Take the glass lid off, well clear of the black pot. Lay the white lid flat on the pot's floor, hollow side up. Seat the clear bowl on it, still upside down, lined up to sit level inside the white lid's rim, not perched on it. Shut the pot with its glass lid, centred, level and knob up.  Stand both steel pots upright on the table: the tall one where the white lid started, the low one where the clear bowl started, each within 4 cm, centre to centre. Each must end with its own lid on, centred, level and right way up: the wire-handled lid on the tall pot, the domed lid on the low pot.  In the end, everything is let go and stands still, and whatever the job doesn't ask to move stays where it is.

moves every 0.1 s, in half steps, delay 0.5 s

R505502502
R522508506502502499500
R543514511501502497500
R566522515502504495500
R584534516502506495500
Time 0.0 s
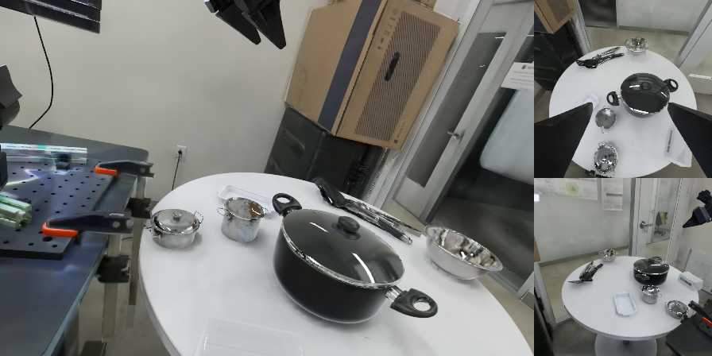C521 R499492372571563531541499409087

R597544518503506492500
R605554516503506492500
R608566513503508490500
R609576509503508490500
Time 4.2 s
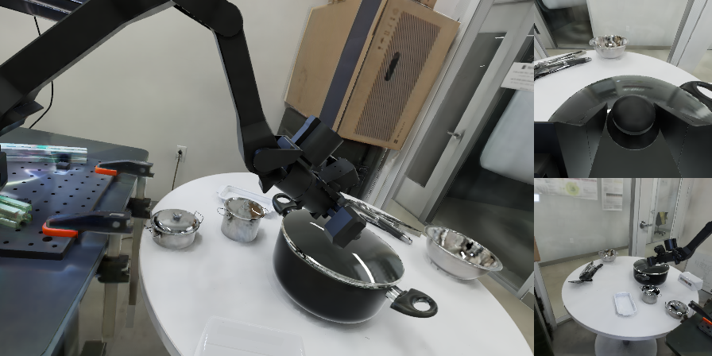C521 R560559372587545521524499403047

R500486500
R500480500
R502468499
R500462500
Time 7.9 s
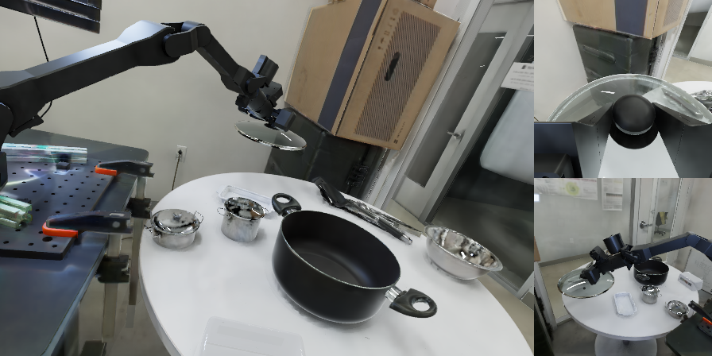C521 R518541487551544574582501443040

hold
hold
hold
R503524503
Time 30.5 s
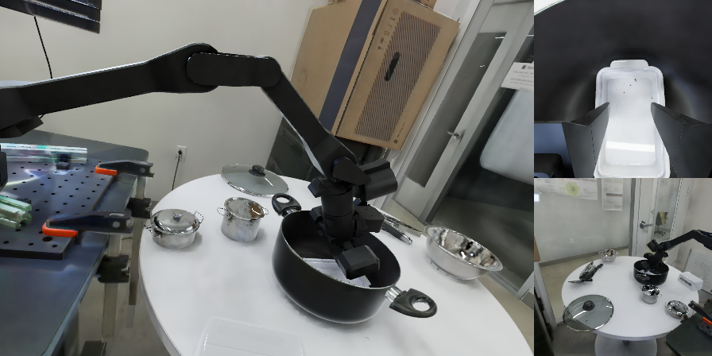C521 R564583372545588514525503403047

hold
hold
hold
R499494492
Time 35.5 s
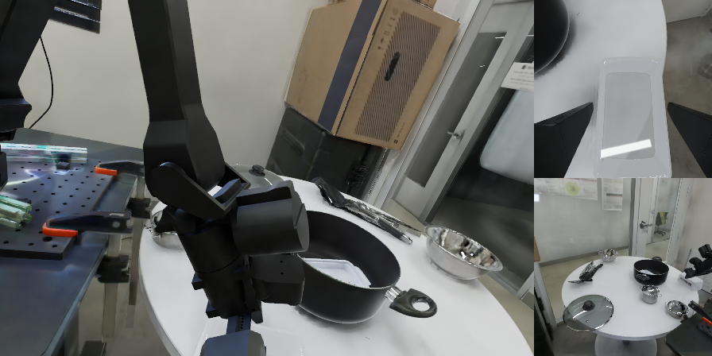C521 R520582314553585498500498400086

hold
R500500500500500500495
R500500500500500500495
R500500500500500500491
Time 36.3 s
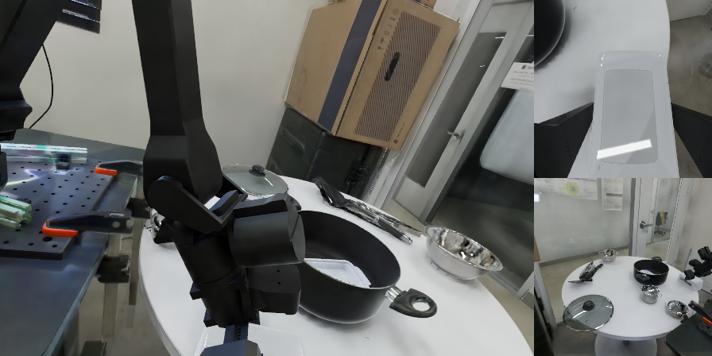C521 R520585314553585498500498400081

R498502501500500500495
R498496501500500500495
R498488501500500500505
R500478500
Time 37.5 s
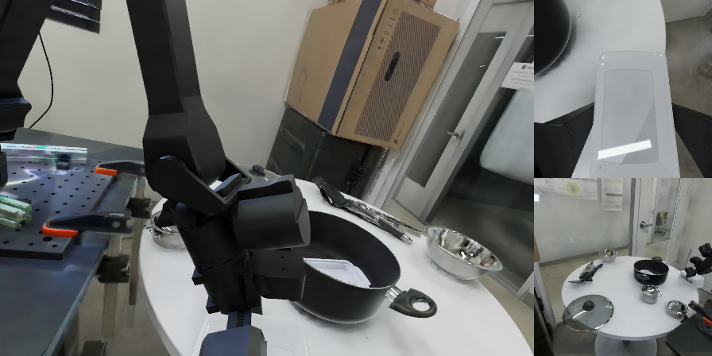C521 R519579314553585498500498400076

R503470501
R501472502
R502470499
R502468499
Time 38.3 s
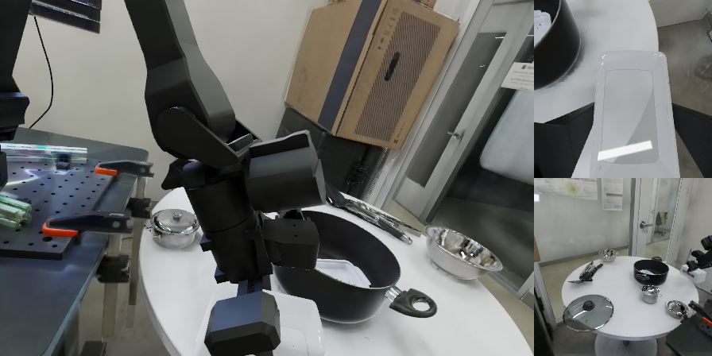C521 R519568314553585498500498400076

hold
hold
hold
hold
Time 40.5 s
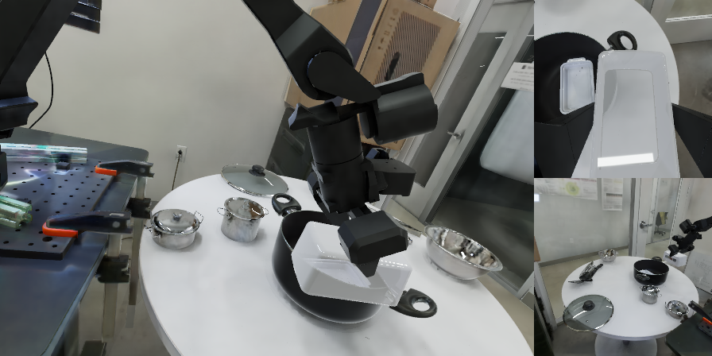C521 R548549335552585505512498401076

R515470571499494498500
R510476565501494497500
R504480554
R502484538500496500500
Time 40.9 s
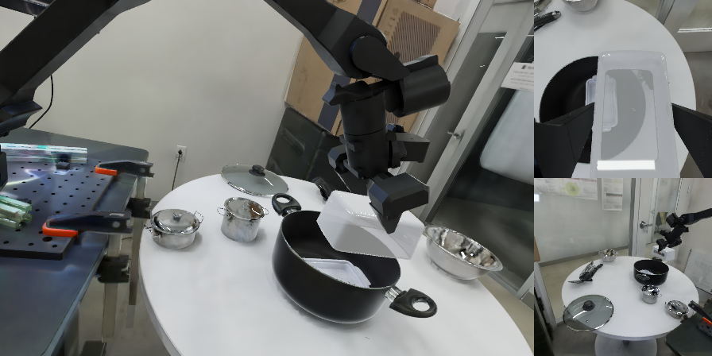C521 R558541353551585509520498402076

R502492521
R501496508
hold
hold
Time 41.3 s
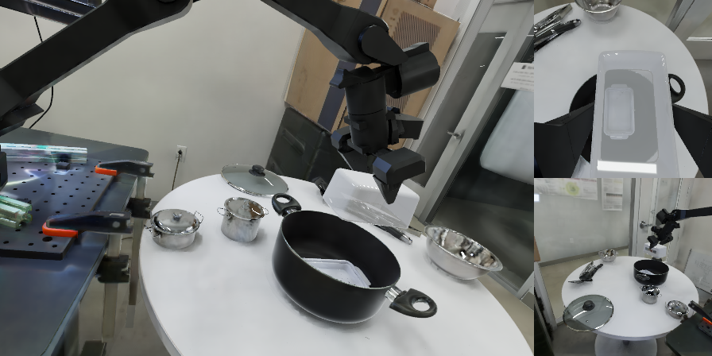C521 R561536368552585511525498403076

hold
hold
R503510501
R509540501
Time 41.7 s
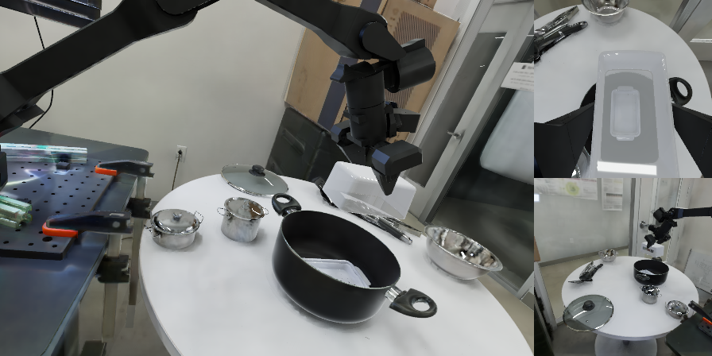C521 R561535372551585512526498403076

R514580503
R515610505
R510628505
R503630501
R495618498
R490592497
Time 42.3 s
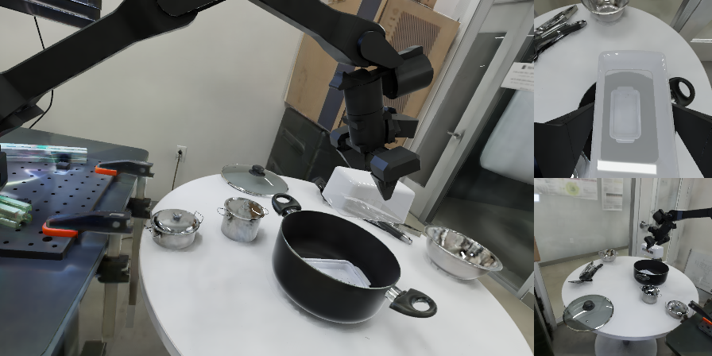C521 R562540372552585512526498403076

R491558499
R496524500
R498504501
hold
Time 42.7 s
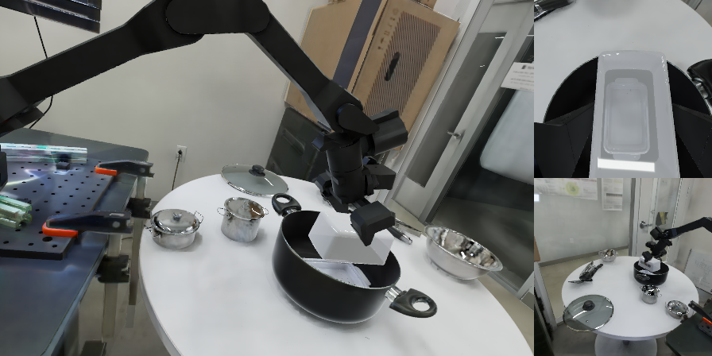C521 R563565372551585512526498403076

hold
hold
R498506501
R498510501501498497500
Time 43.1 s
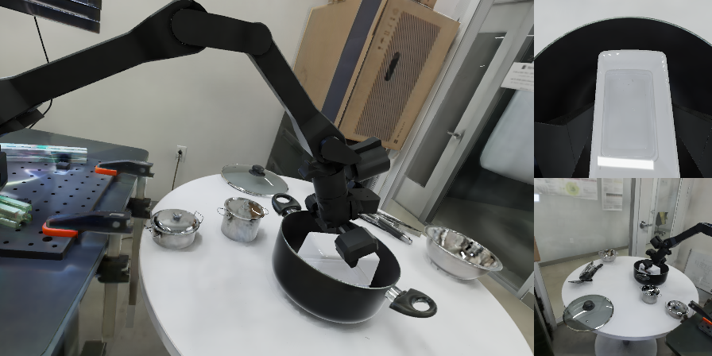C521 R561575371551585512526498403076

R499516498
R500518500
R500514500
R500514500
R500514500
R500514500
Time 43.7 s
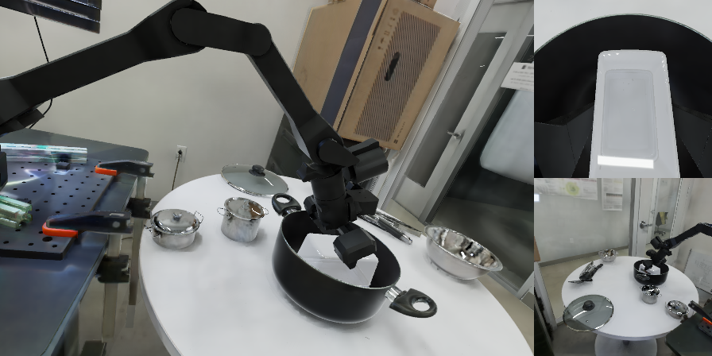C521 R561576371552585512526498403076

R500508500
hold
R498502501500500500514
R502500499502502499510
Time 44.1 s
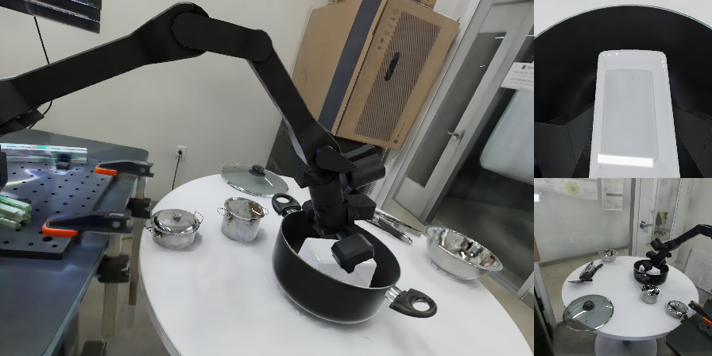C521 R561578371552584512526498403076

R499500498500500500506
hold
hold
hold
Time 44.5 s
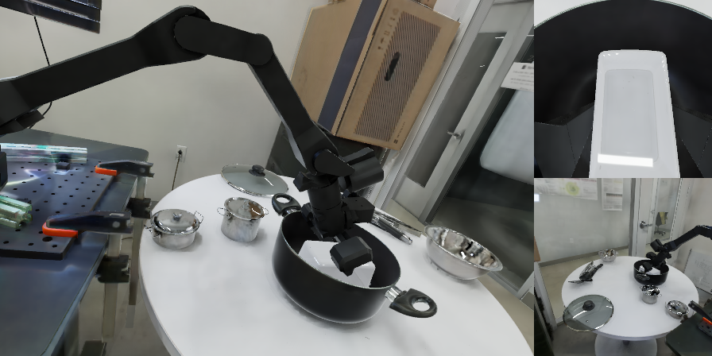C521 R561580371552584512526498403078

hold
R500488500
R500476500
R500470500
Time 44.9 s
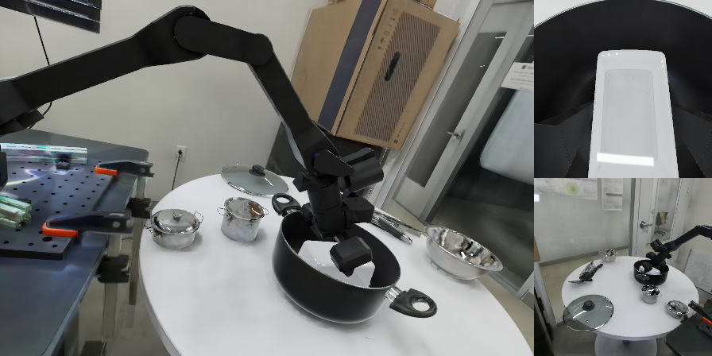C521 R561580371552584512526498403085

R500470500
R500470500
R500478500
R498478501
R500472500
R498470501
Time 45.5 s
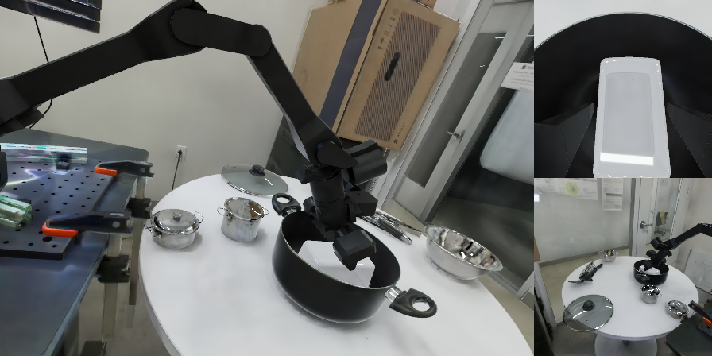C521 R561575371552584512526498403085

R500468500
R498472501
R500476500
R499478498
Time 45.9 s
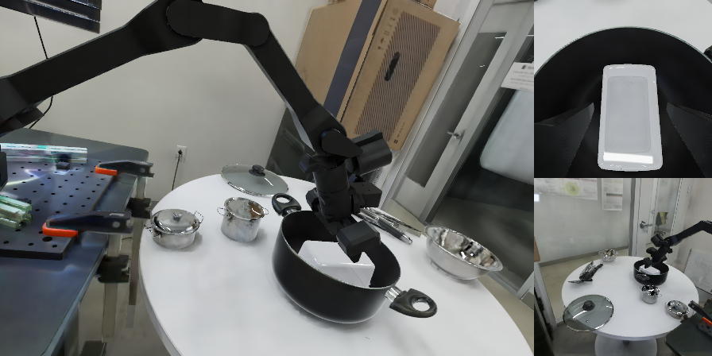C521 R561571371552584512526498403085

R500474500
R500468500
R500468500
R499470498
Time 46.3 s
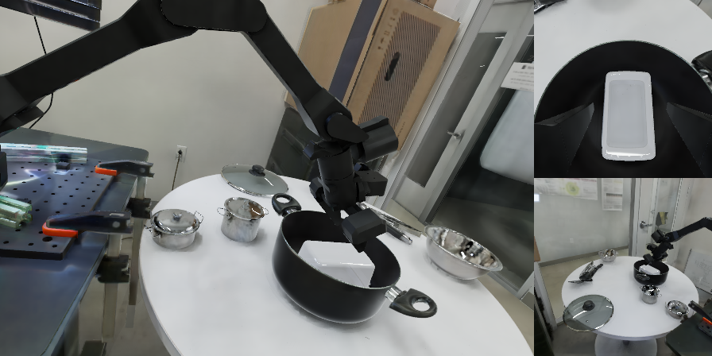C521 R561565371552584512526498403085

R500478500
R500490500
hold
hold
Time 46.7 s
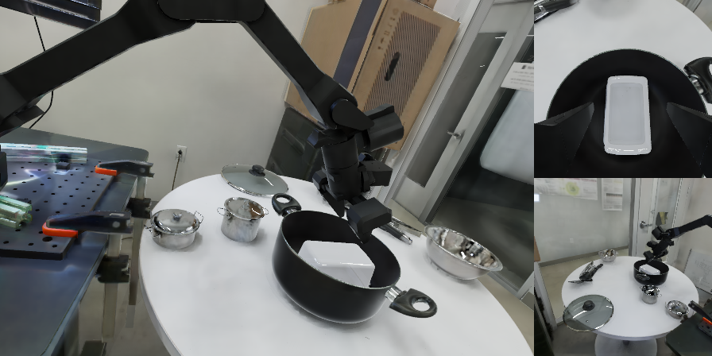C521 R561559371552584512526498403085

hold
hold
R503502518501498497500
R509510572503488490500
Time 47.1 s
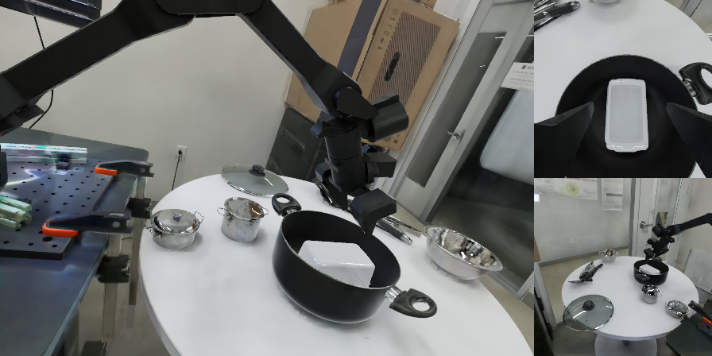C521 R561556371552584512526498403085

R510522646506476483500
R500532717510464477500
R476536765514456471500
R439540793517452467500
R397540801522450468500
R361538785525450471500
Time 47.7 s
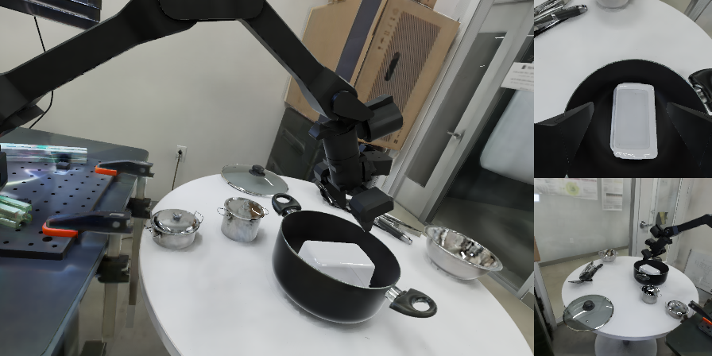C521 R562557380555582516531498405085

R341532752526454474500
R341528702524460480500
R364520646518470486500
R415510583512482493500
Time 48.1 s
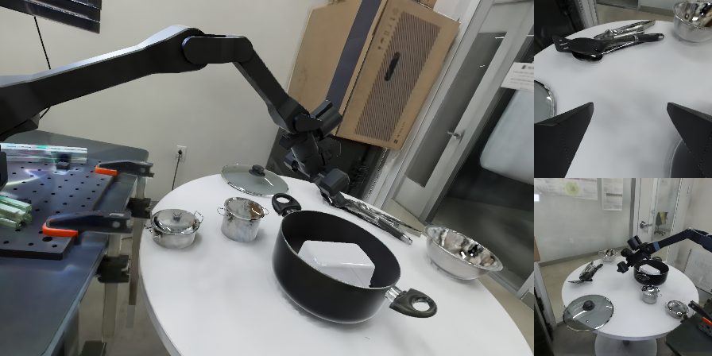C521 R554566434561567542559498419085

R469504530506494498500
R495498504
R504498499
hold
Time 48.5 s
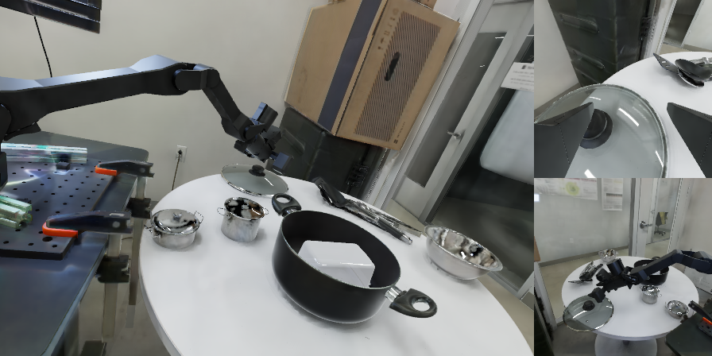C521 R524573481553548570580498441085

hold
hold
hold
hold
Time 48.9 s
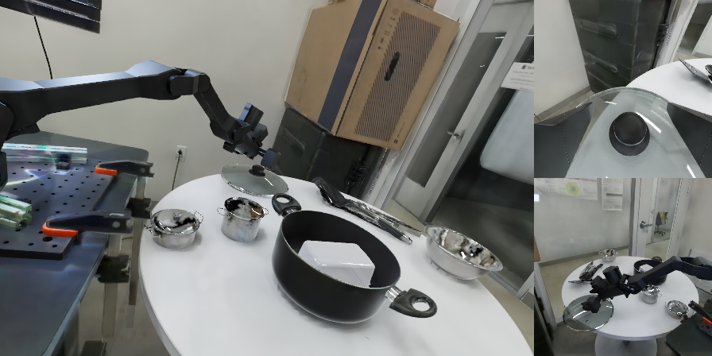C521 R517574488550544574583499445085

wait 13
R498512501500500500483
R499524503499500498483
R501524502500500500495
R503524501500500500506
R503524501
R502524499
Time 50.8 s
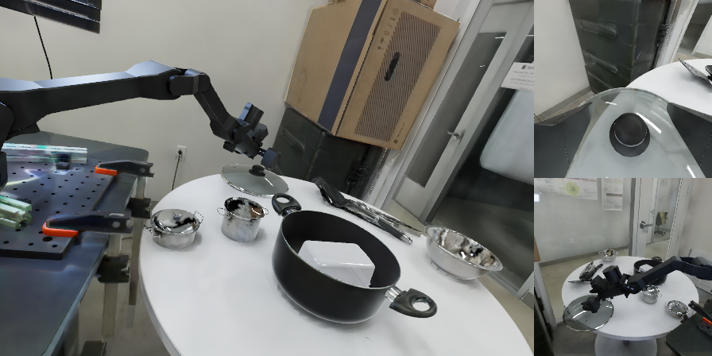C521 R517574488550544574583499445079

R502520499
R503512501
R502510499
R502512499
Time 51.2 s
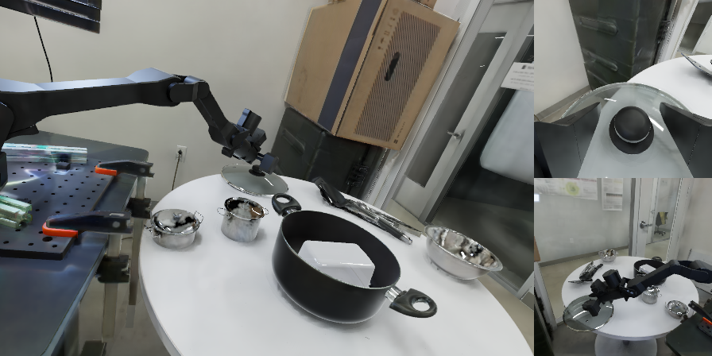C521 R517579489550544574583498445068

R502514499
R502508499
hold
R502500499500500500460
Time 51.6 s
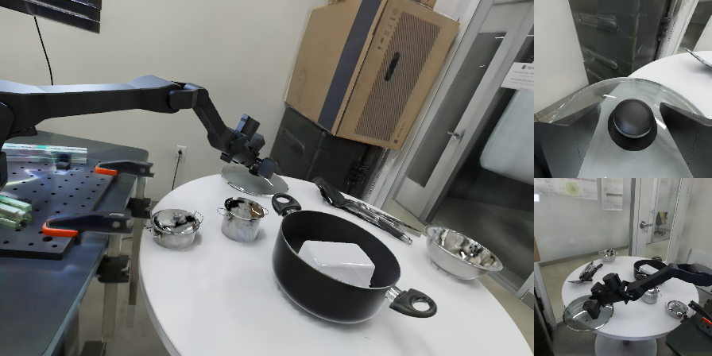C521 R517582489550544574583498445068

R502502499500500500460
R500500500500500500460
R502498499500500500461
R500502500500500500461
